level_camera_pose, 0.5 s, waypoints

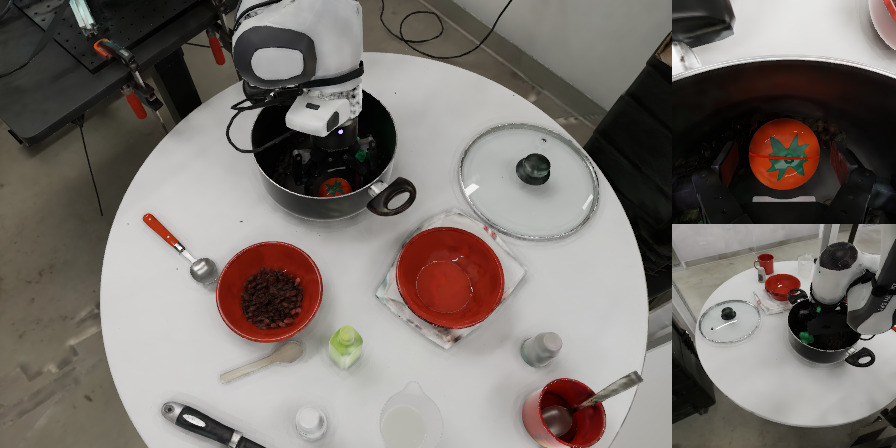R -5 749 445, 2 93 -36, -96 -9 -28, 83. Camera 774, -1 89 46, 100 1 0
R499687361502593464404491472083

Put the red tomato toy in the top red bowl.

hold
